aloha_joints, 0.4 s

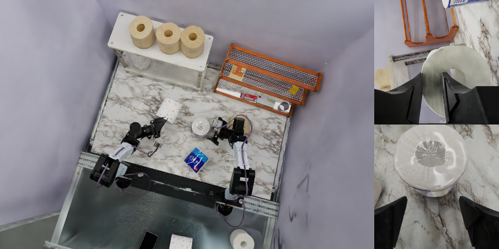R joints 8 103 62 -24 -58 -60, 346 -125 77, 10 87 -48, 99 -13 -2, 89. L joints -11 79 20 47 48 105, 330 136 157, 49 -86 -15, 1 17 -98, 30. Camera 98 -43 1522, 17 4 -98, 25 -97 0
[-0.194, 1.378, 0.342, 0.827, 0.843, 1.824, 0.33, 0.138, 1.789, 1.075, -0.412, -1.006, -1.051, 0.99]

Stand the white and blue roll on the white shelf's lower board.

[-0.194, 1.374, 0.342, 0.827, 0.847, 1.832, 0.00, 0.138, 1.789, 1.075, -0.412, -1.006, -1.051, 1.00]
